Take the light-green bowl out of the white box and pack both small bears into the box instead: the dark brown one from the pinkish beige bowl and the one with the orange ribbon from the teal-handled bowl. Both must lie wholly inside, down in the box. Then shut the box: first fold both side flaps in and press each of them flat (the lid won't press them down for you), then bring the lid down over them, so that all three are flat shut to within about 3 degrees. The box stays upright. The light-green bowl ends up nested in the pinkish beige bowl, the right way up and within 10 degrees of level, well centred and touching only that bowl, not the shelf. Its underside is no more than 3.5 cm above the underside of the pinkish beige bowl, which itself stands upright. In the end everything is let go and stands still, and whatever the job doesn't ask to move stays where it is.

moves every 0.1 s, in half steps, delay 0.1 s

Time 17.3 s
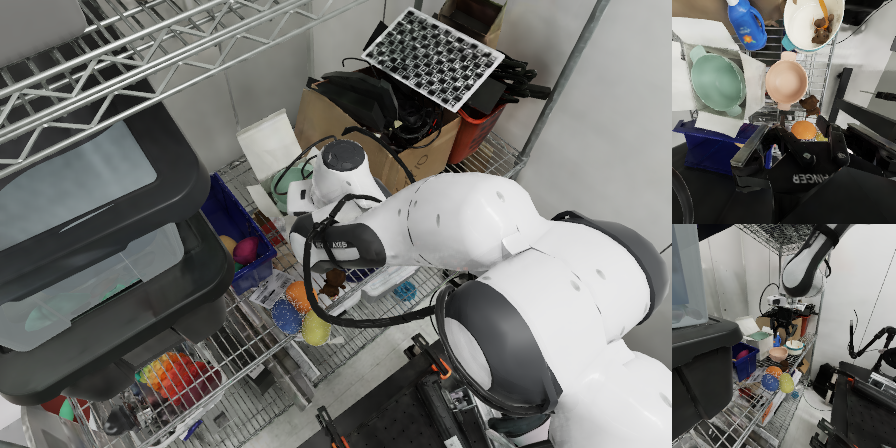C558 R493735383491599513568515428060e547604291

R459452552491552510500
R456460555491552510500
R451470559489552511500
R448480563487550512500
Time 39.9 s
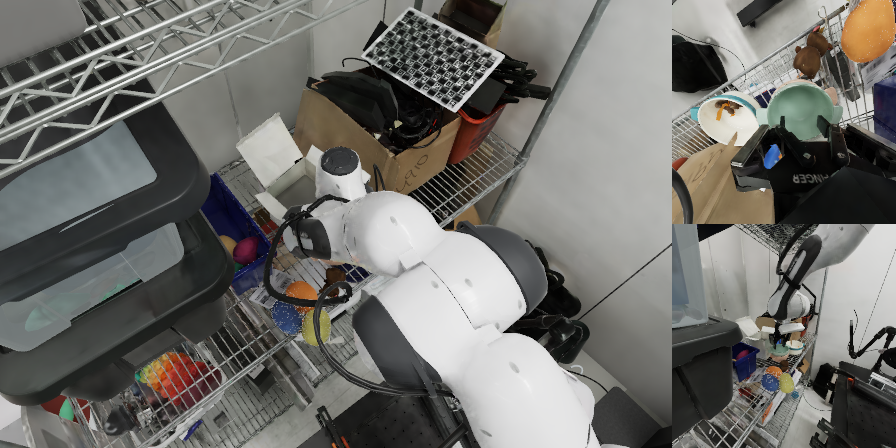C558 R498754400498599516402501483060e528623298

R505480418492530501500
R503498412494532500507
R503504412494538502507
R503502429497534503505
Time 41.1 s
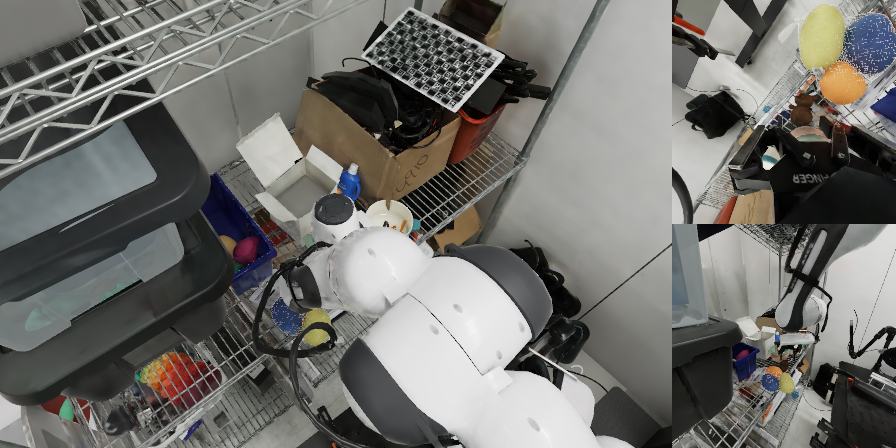C558 R500760373504599512402501519067e523615286

R484552524500502506500
R483538527500502506500
R481536527500502506500
R481532527499502507500
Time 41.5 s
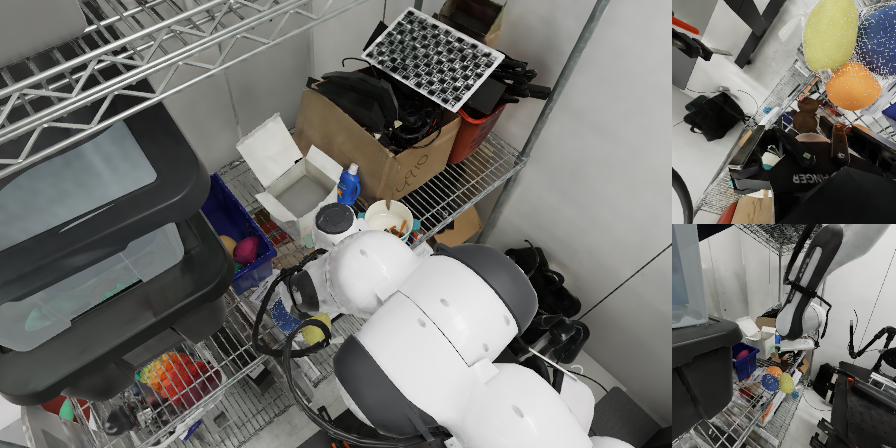C558 R501766373504599513402502520067e522619288

R481534527499502507500
R481536527499500507500
R483538527
R482536525
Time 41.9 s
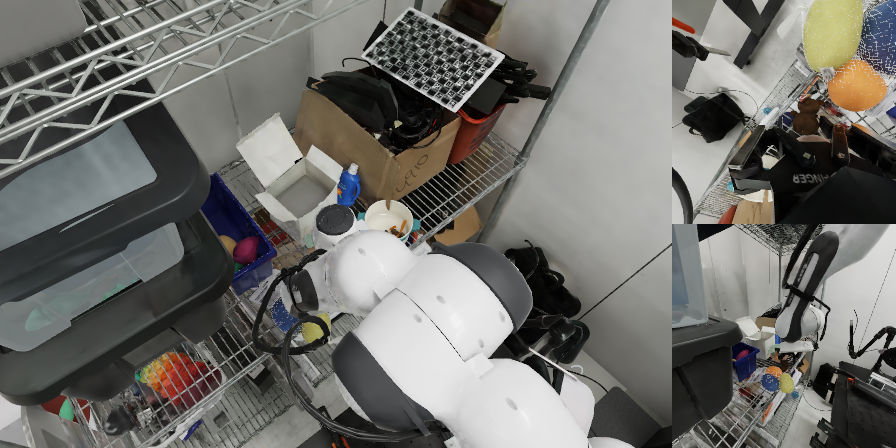C558 R500768374504599512402501520067e521620290

R482530525
R481524523
R481520523
R481518523
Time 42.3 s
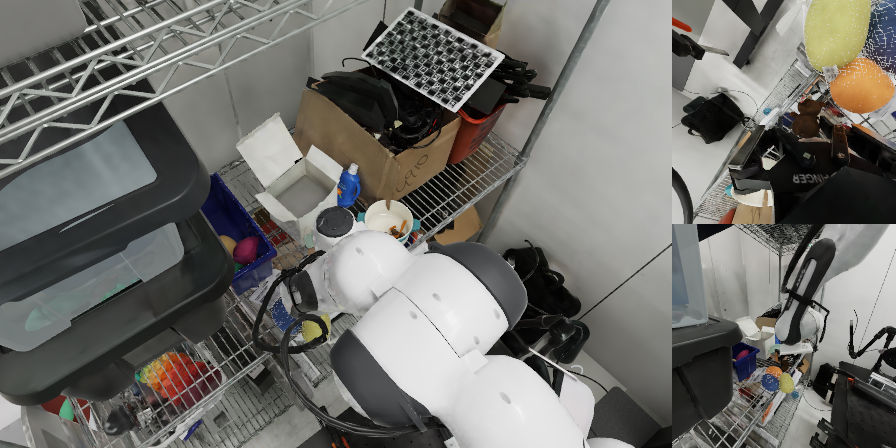C558 R500770374504599512402501521067e521622291

R483516522
R483516522
R486516519
R491512515
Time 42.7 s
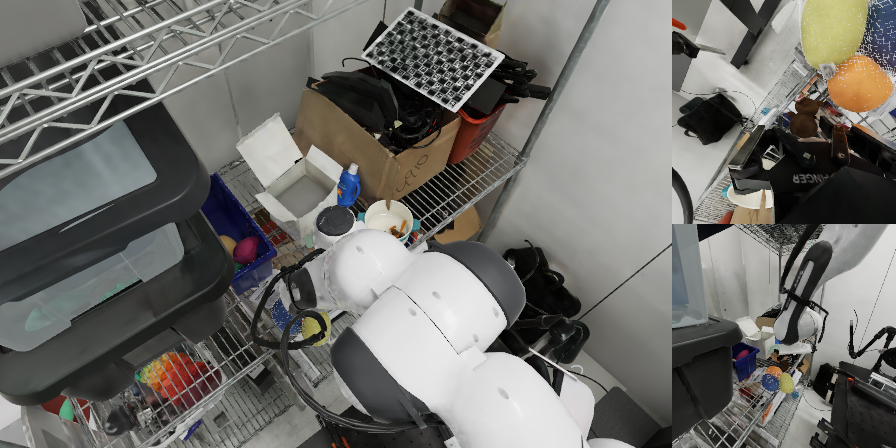C558 R499771375502599512402500520067e521623292

R494508507
R496502502
R497498499
R498496496
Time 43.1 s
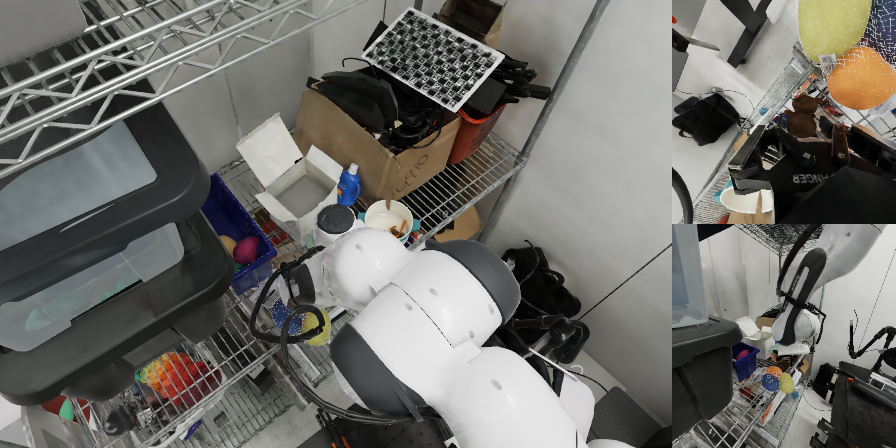C558 R498773377501599512402499520067e521625294

R500496496
R502496495
R502496495
R502496495
R502496495
R502496495
R502496495
R502496495
R502496495
R502496495
R502496495
R502496495
R502496495
R503498497
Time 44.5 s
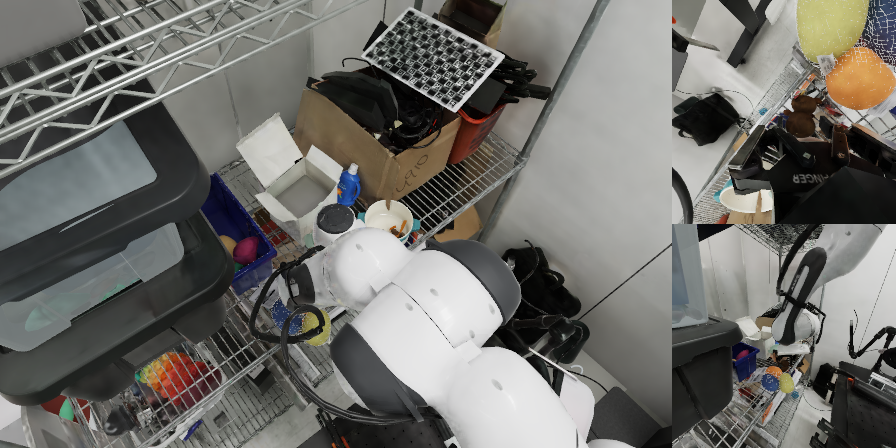C558 R498773377501599512402498520067e521625294

hold
hold
hold
hold
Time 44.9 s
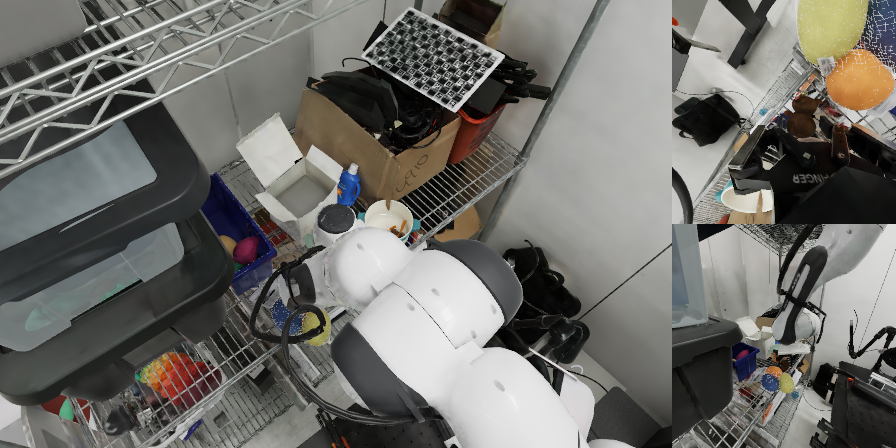C558 R498772376501599512402498520067e521625293

hold
R501500502501500497460
R501500502501500497460
R501500502502500499460
R501502502500502500460
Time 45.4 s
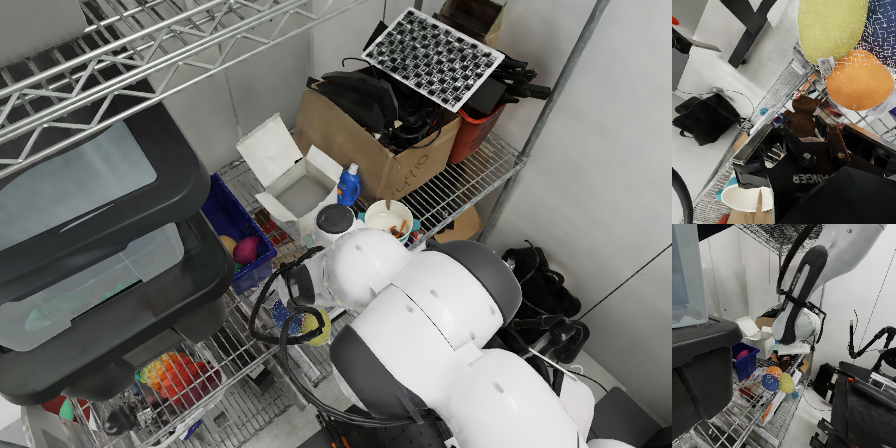C558 R498772376501599512402499520048e521625293

R501502502500502500467
R501502502500502500471
R501502502500502500471
R501502502500502500471
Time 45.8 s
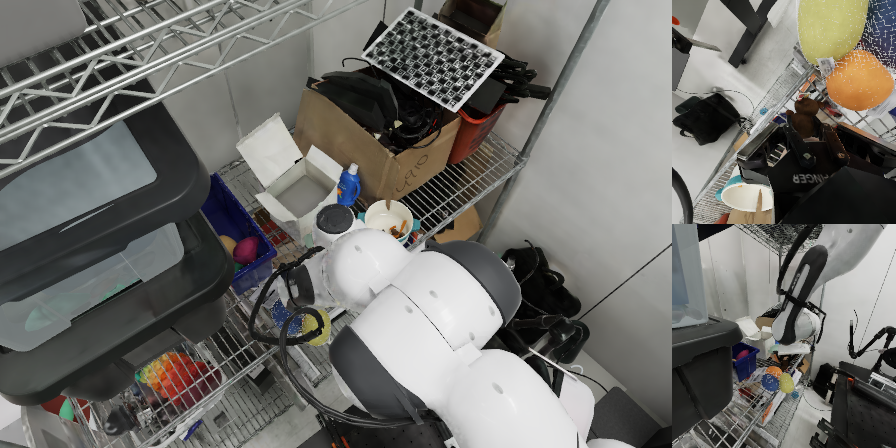C558 R498772376501599512402499520039e521624293

hold
hold
hold
hold
R499466498
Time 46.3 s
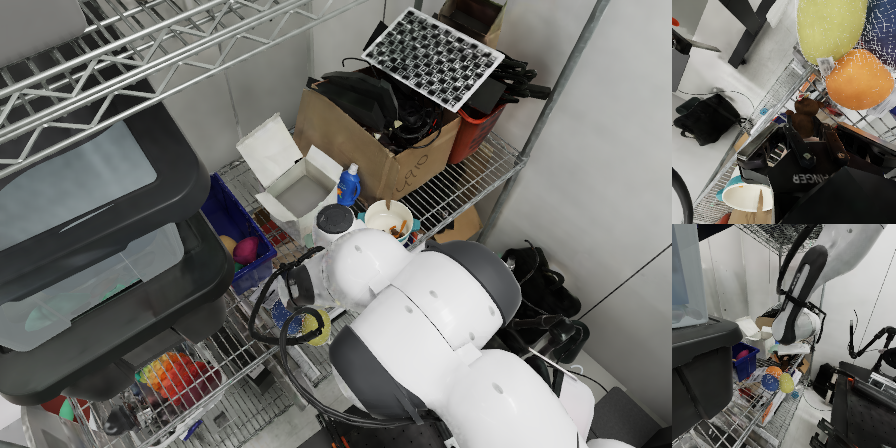C558 R498772376501599512402499521039e521624292

R498432496
R497398493
R497374486
R496364491
R497364497500502500490
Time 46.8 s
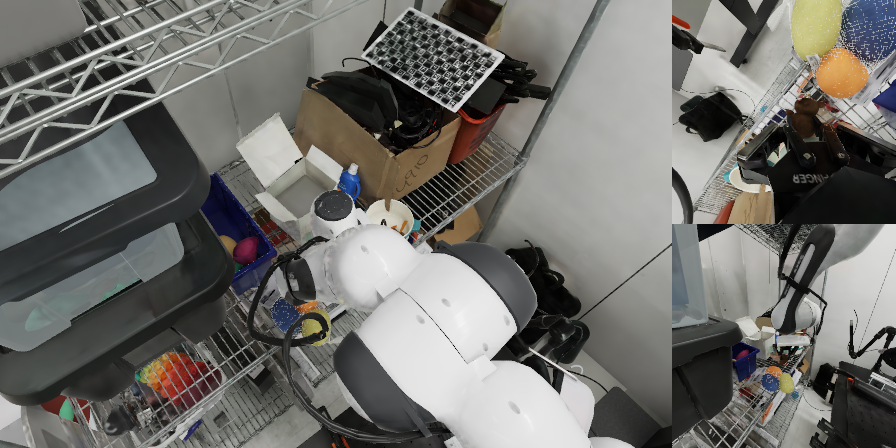C558 R498763378502599512402499521039e522619289

R493376525500516500490
R488388550500530500490
R478404578499540498490
R471412603501542497490
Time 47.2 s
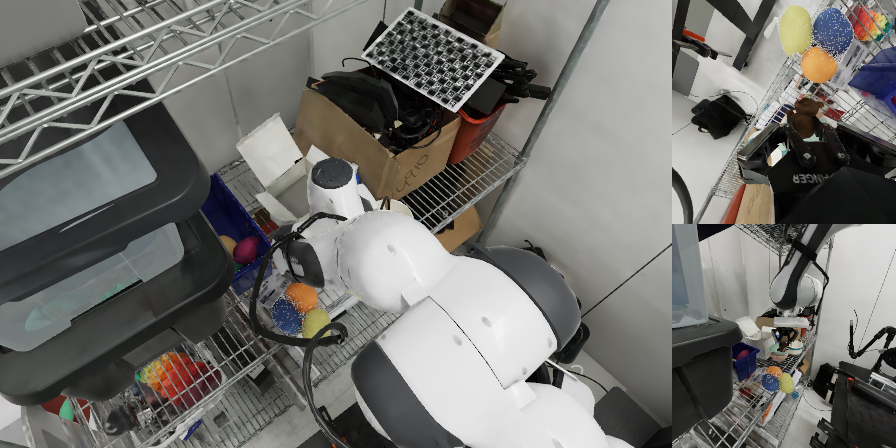C558 R497742382501599511405498531038e526610283

R466434611501538497490
R465456614504532498490
R465478610506528498490
R463498610507522501490
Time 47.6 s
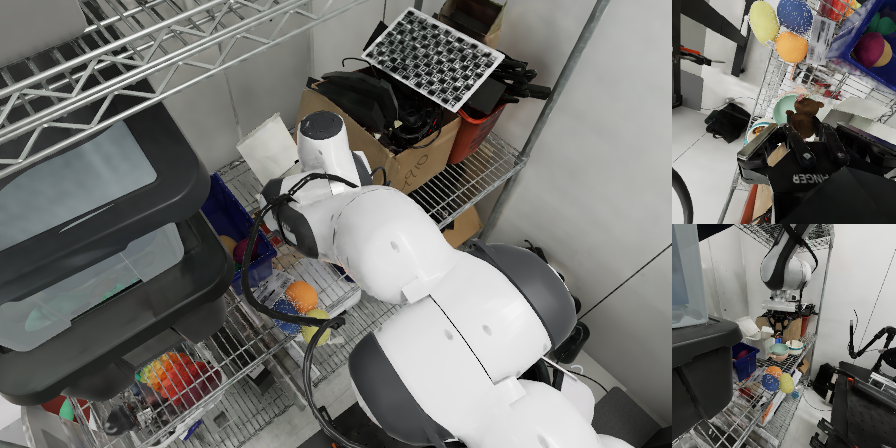C558 R494730393502599511412497548038e526612285

R460508612509518505490
R456512609508516508490
R450514609509516511490
R445516609508514514490
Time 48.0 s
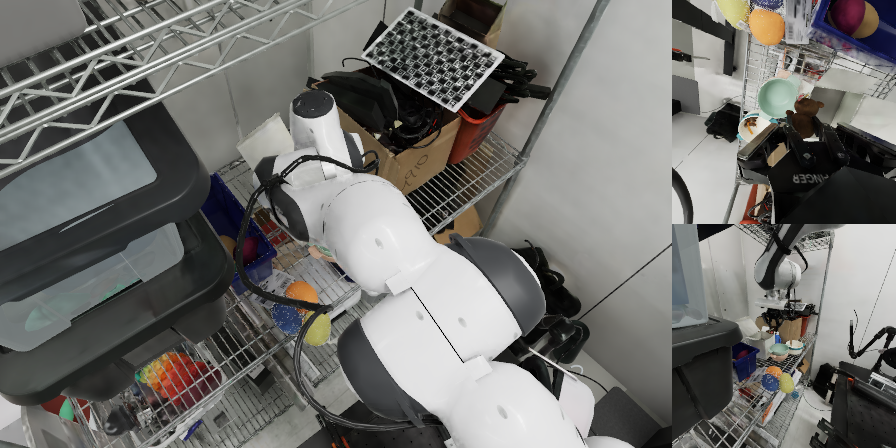C558 R490728408503599515419493558038e523621292

R445516603508514514490
R453516580505510511490
R457516570504508509490
R458514561504506509490
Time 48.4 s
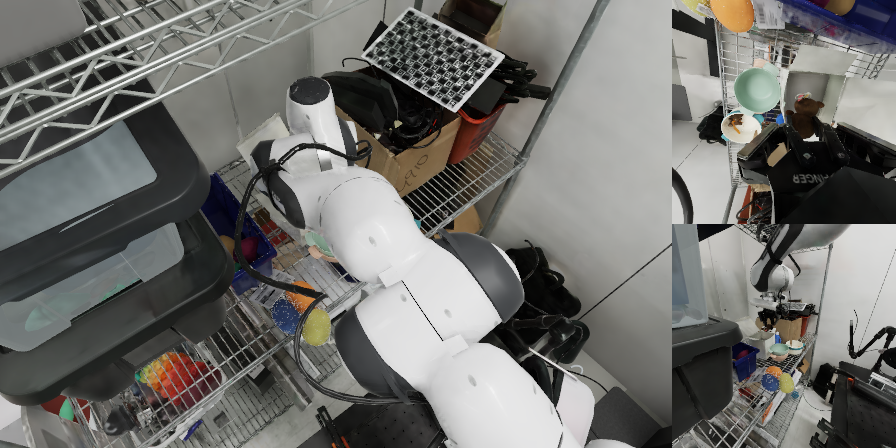C558 R486729420500598519424488564038e523630298

R460512555505504511490
R464512549504504509490
R468512543502504510490
R470510538501504508490
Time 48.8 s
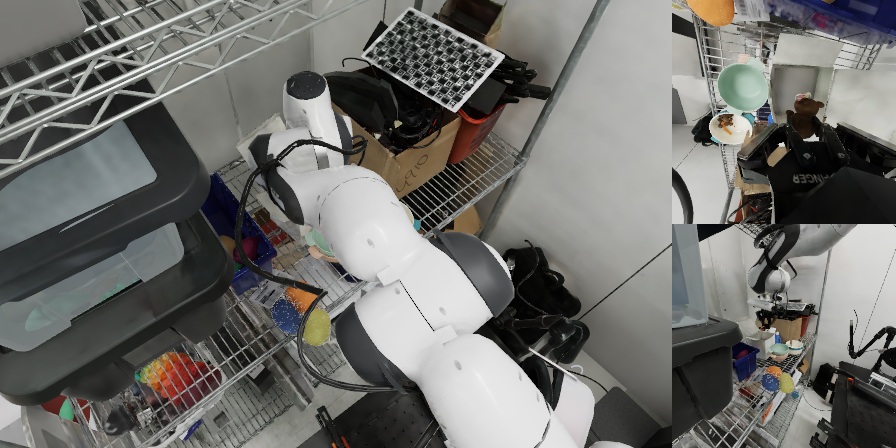C558 R484729426498598521426485566038e523636302

R471510534501502508490
R472510531501502508490
R471510529501502508490
R475510528501502508490
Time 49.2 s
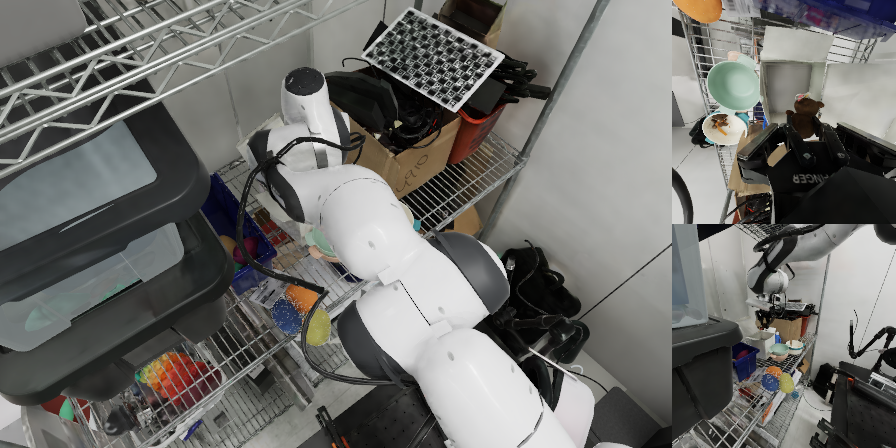C558 R482729430497597522428483567038e523640305

R476510521499500509490
R478510515499498507490
R481510512499498507490
R482510509499498507490
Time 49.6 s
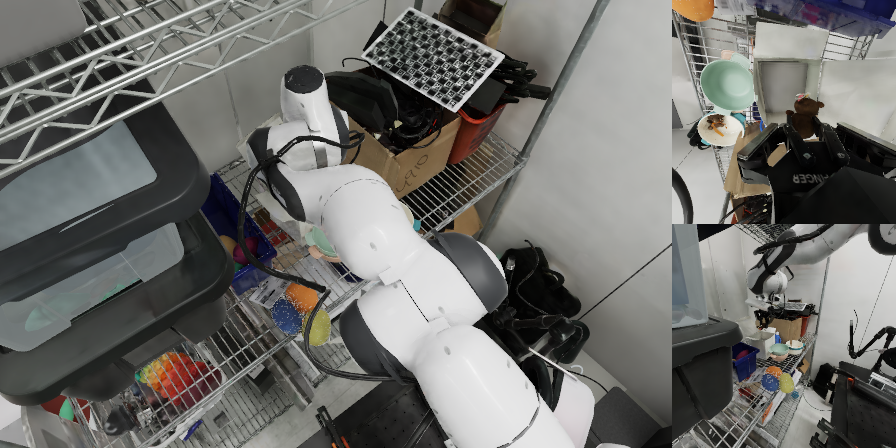C558 R481730432497597523429482568038e524643306

R482510508499498507490
R483510505498498505490
R487508505
R492506506
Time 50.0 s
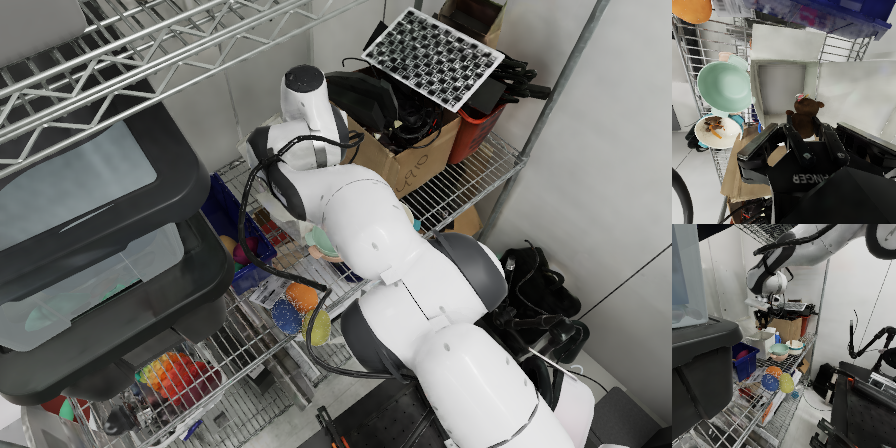C558 R480730432495597522429481568038e524644307

R495502504
hold
hold
hold
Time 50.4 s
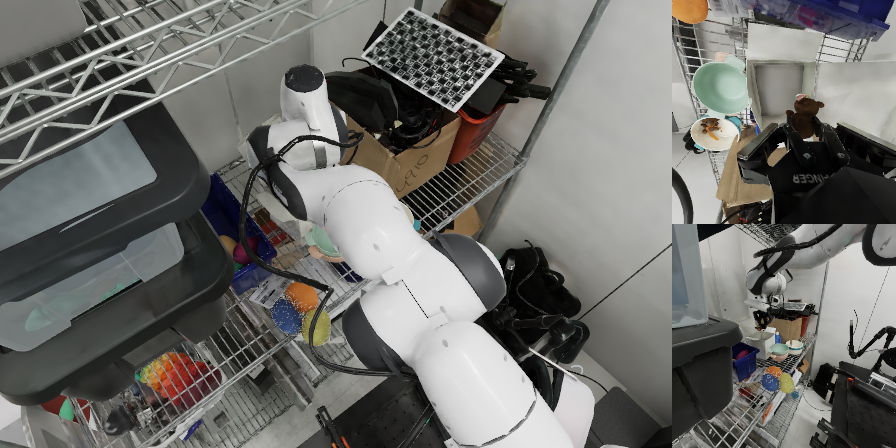C558 R479731433494597522429480568038e525647308

hold
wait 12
R501526497
R500552496
R500572496
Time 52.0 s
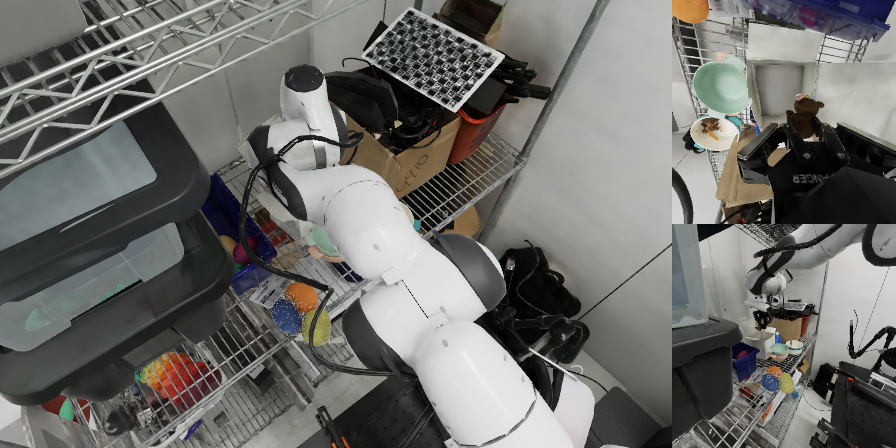C558 R479732433494597522429481567038e525647308

R496576502
R495570509
R494558511506500504490
R493544516508500503490
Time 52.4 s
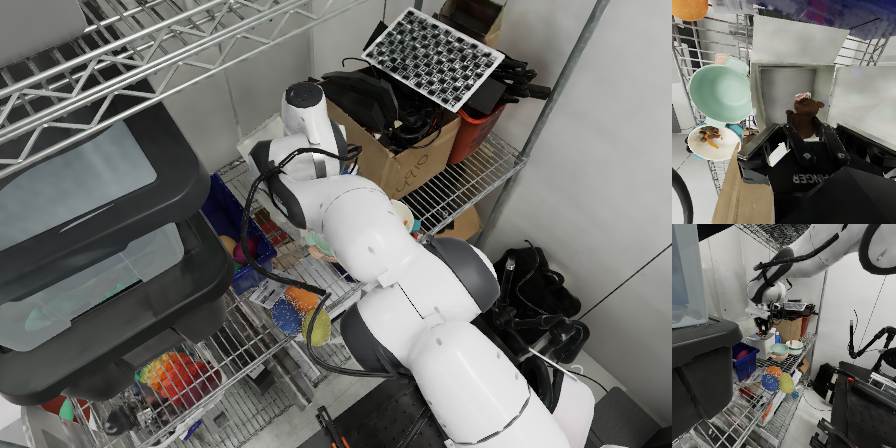C558 R479742431495598520428483568038e524650309

R493534516506500504490
R493522516506500504490
R493520516506500504490
R493520516506500504490
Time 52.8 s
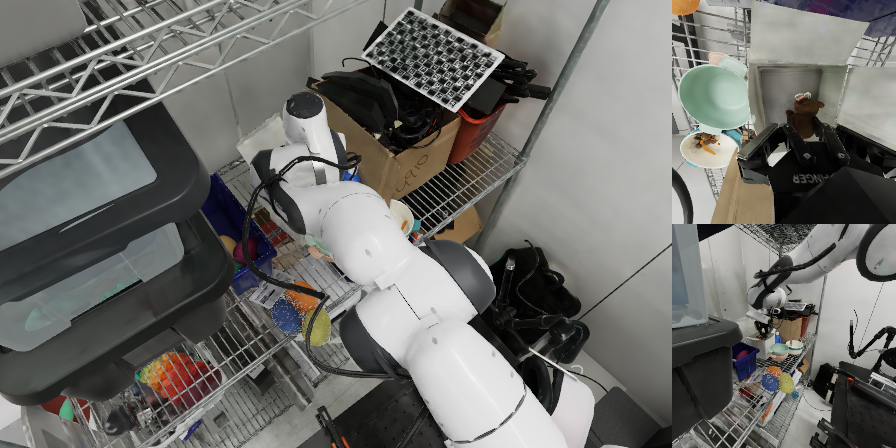C558 R479747431495598520428483568038e524653309

R493522516506500504490
R492524516506500504490
R492522518505500502490
R492516518505500502490
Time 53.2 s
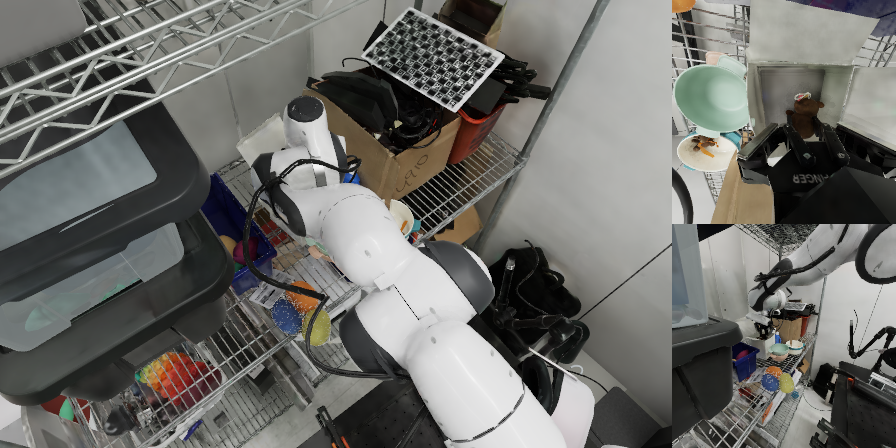C558 R479749431495598520428483568038e524654309

R491510519506500504490
R491506519506500504490
R491504521506500504490
R491504521506500504490
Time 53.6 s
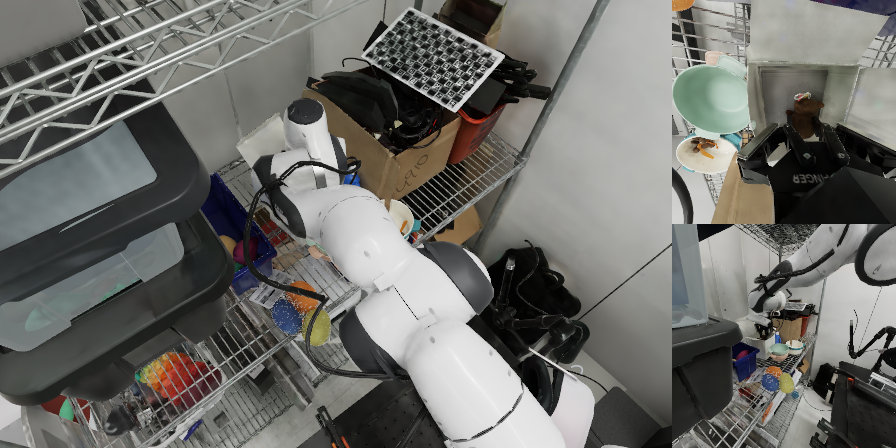C558 R480750430495598520428483568038e524655309

R492506518505500502490
R495506513
R494504507
R496502502
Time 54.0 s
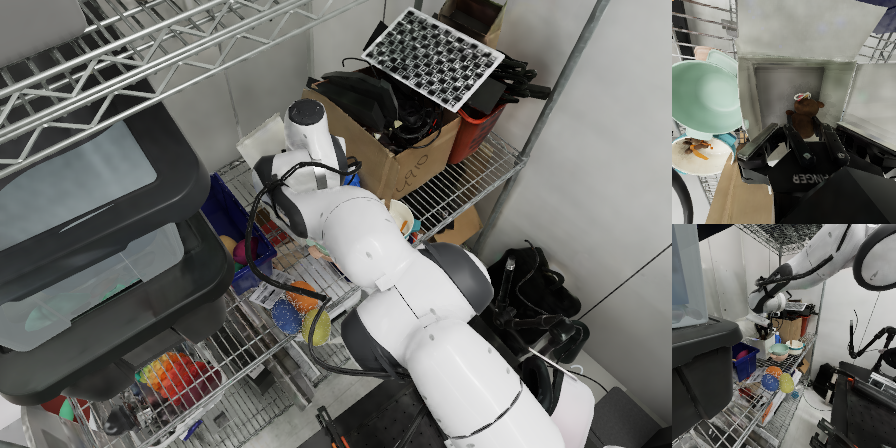C558 R479751433494597522428481567038e525657310

hold
hold
hold
hold
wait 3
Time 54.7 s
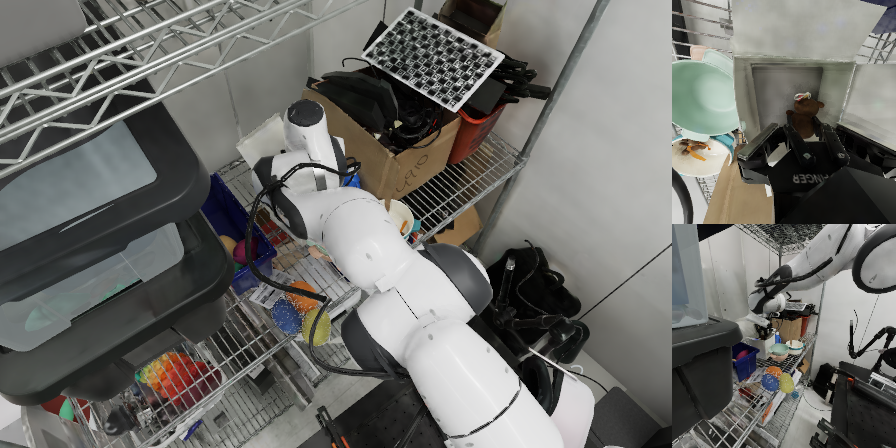C558 R478751433494597523428480567038e525658310

hold
hold
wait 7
R501498497500500500516
R501498497500500500516
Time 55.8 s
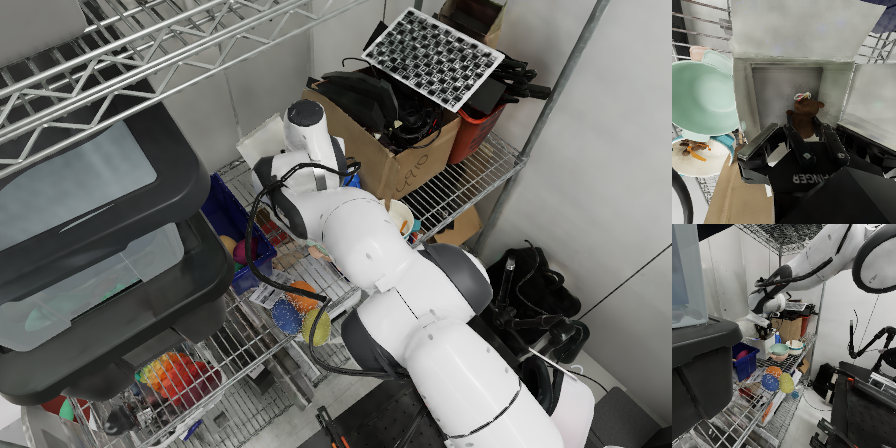C558 R478751433494597523429480567038e525658310

R501498497500500500516
R501498497500500500509
hold
hold
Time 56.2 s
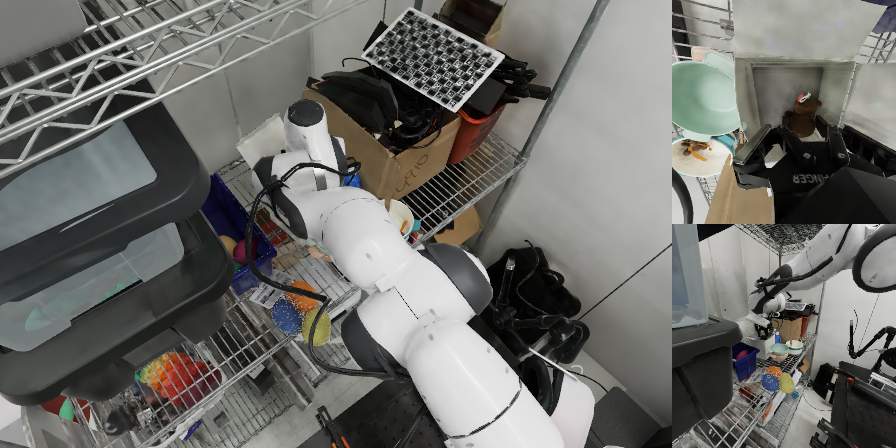C558 R479751433494597523429480567054e525657310

hold
hold
hold
hold
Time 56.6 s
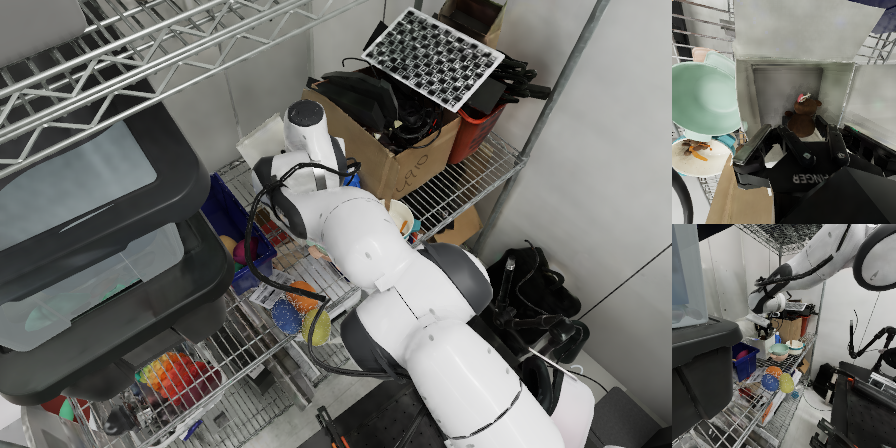C558 R478751433494597523429480567054e524657310

hold
R501464497
R503430492
R505398485
R511380478
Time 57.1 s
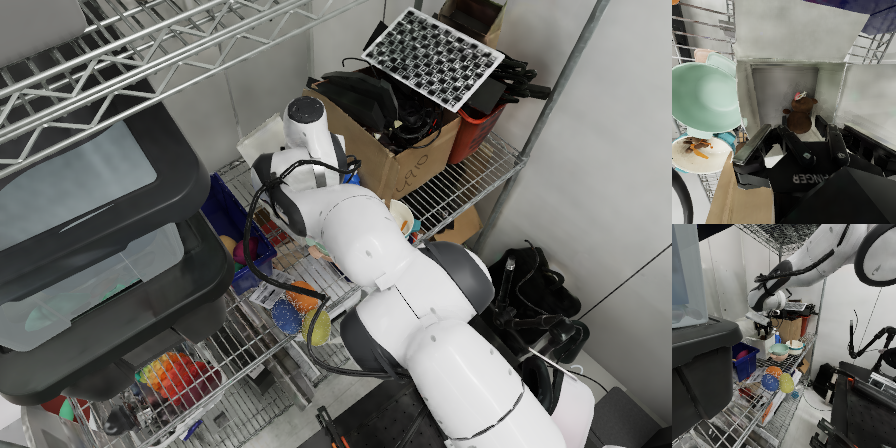C558 R478746433493597524429479567054e524653309

R542392461490504497500
R577412445483510496500
R600448437479512496500
R610474435477514497500
